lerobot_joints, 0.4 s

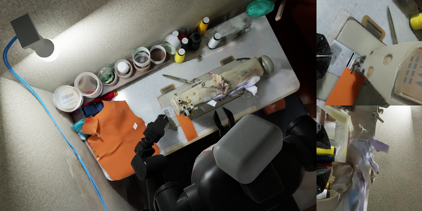R joints 24 -14 28 -62 64 -68 -86, 188 -126 108, 91 5 41, 0 -99 11, 33. L joints 29 21 -7 -136 -28 42 -59, 277 114 38, 31 -58 -75, -88 -48 0, 0. Camera 248 165 1269, 8 -4 -100, -44 -90 0
{"right_j1.pos": 24.5, "right_j2.pos": -13.9, "right_j3.pos": 28.0, "right_j4.pos": -62.1, "right_j5.pos": 63.6, "right_j6.pos": -68.0, "right_j7.pos": -86.2, "right_grip.pos": 36, "left_j1.pos": 29.5, "left_j2.pos": 20.6, "left_j3.pos": -7.3, "left_j4.pos": -135.8, "left_j5.pos": -28.3, "left_j6.pos": 42.0, "left_j7.pos": -59.2, "left_grip.pos": 0}

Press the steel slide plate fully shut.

{"right_j1.pos": 24.5, "right_j2.pos": -13.9, "right_j3.pos": 28.0, "right_j4.pos": -62.1, "right_j5.pos": 63.6, "right_j6.pos": -68.0, "right_j7.pos": -86.2, "right_grip.pos": 36, "left_j1.pos": 26.9, "left_j2.pos": 20.9, "left_j3.pos": -8.9, "left_j4.pos": -135.1, "left_j5.pos": -28.6, "left_j6.pos": 45.1, "left_j7.pos": -58.5, "left_grip.pos": 0}
